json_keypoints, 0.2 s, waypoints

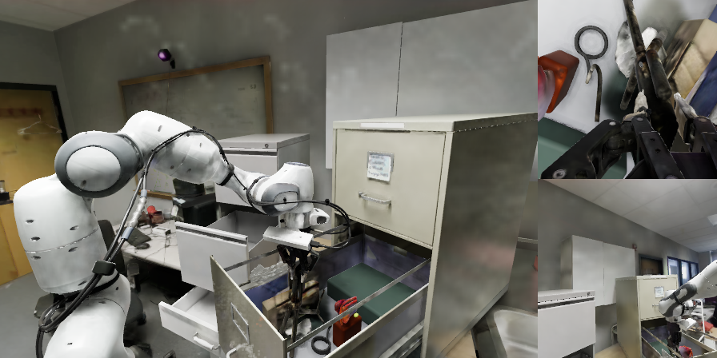R 460 -225 325, 0 0 -100, -1 100 0, 31. Camera -171 -547 806, 81 53 -24, 54 -84 -4
{"arm": {"points": [459.7, -225.4, 445.4, 460.0, -250.6, 325.4, 459.4, -199.8, 325.5]}}

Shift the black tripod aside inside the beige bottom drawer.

{"arm": {"points": [459.3, -225.1, 475.4, 459.8, -235.2, 355.4, 459.6, -215.2, 355.4]}}
